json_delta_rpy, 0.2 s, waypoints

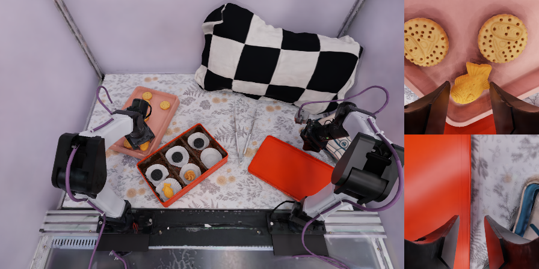R 290 -388 73, 28 42 -86, 84 -54 2, 34. L 317 279 40, 30 22 -93, 61 -79 1, 47. Camera -123 11 857, 51 2 -86, 1 -100 -2

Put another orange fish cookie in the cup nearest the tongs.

{"left": {"position": {"x": -0.1, "y": -0.7, "z": 10.3}, "grip": 0.45}}
